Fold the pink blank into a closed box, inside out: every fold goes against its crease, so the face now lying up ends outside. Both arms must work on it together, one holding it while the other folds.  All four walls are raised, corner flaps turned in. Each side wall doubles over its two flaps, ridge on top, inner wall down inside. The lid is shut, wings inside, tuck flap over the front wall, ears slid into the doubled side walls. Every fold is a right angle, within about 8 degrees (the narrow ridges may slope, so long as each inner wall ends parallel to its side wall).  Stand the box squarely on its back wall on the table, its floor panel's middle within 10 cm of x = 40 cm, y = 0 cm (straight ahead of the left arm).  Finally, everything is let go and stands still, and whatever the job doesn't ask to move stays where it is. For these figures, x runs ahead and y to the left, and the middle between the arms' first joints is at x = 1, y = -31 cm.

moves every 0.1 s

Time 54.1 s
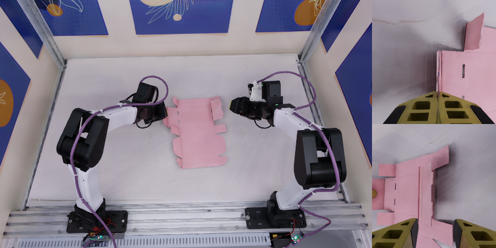C560 R543718395444566550579561507035 L474734399538581544589454507001

R487507495489493514500
R489508495489494514500
R490508498489494514500
R490508499489494515500
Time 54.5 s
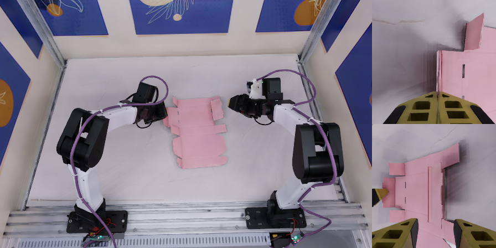C560 R541717396437563545573568506035 L474734399538581544589454507001

R489508499489494514500
R491509496490495512500
R493509494492495509500
R496509492493496508500
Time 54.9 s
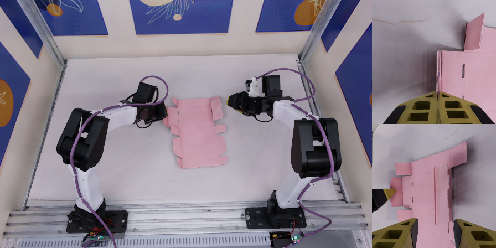C560 R539717398433561542569573505035 L474734399538581544589454507001

R497509493494496507500
R497510494494497506500
R497511494494497506500
R497509494495497505500
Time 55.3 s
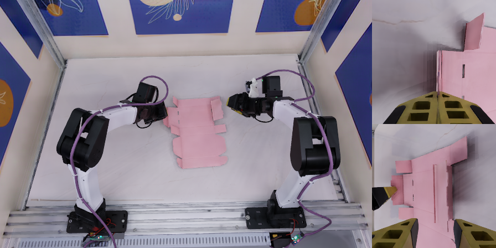C560 R539719397430560539566575503035 L474734399538581544589454507001

R498504495497497504500
R498500497499498502500
R498499498
hold
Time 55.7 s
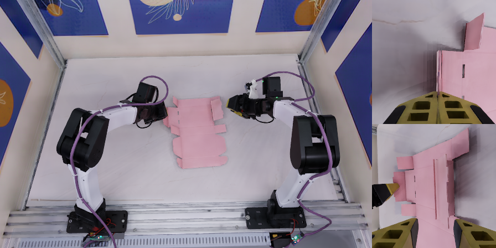C560 R538719396428559536564577502035 L474734399538581544589454507001

hold
hold
R494508506500499503509
R489513511500499506509
R488514513500499507505
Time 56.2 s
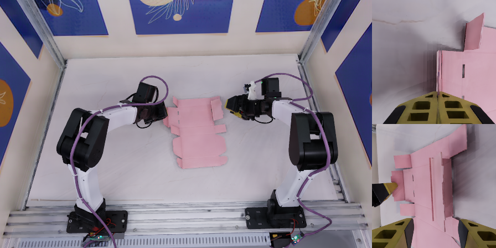C560 R538723396426559534562578499043 L474734399538581544589454507001

R486508515503500505500
R485500515505501504500
R483497515506500502500
R485497512505500502500
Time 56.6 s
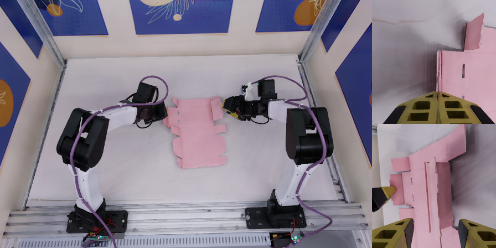C560 R535726398425556533560580499043 L474734399538581544589454507001

R488498511505500501500
R490499511505501501500
R489500511504501501500
R488501511504501500500
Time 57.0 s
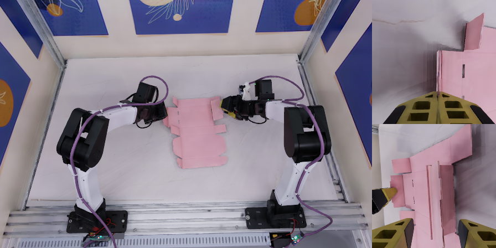C560 R533727399424556533559581499043 L474734399538581544589454507001

R488501511504501500500
R490500511505501500500
R493498511505502499500
R495497510505502499500
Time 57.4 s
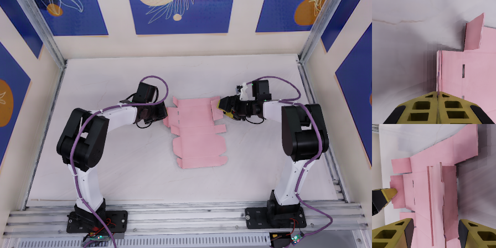C560 R531728400423555533558581500043 L474734399538581544589454507001

R496497509504502499500
R497497509504502499500
R497498509504502499500
R497498508504501499500
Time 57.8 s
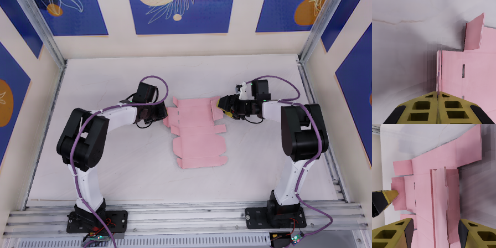C560 R530727401423554534558581501043 L474734399538581544589454507001

R499499506503501499500
R500500503
hold
hold
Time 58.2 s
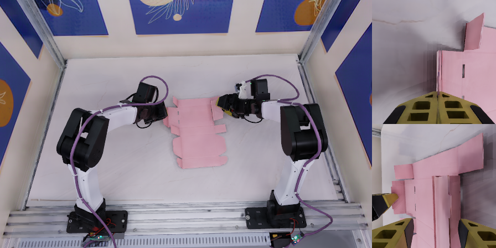C560 R530727403424554537559581502043 L474734399538581544589454507001

hold
R500501498
R500501498
R500501498
hold
hold
hold
R500501498
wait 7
R499502499499500500478
R498502499499500500478
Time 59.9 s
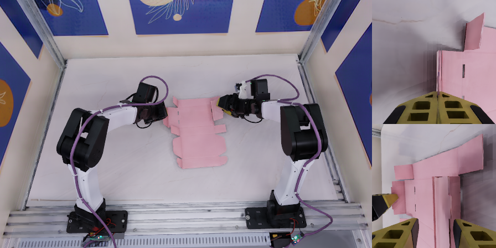C560 R530727403424554537559581502028 L474734399538581544589454507001

R498503500499500500488
R497503500
R498503500
R499503501
